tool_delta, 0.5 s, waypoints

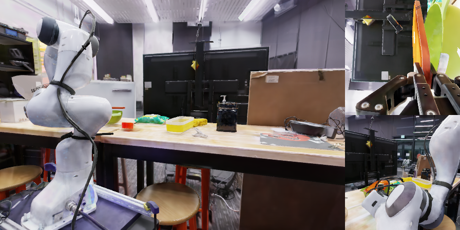R -538 110 1177, 63 0 78, 2 100 -2, 13. Camera 232, 0 13 99, 100 -1 0

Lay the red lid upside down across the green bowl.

R491523502502498503487
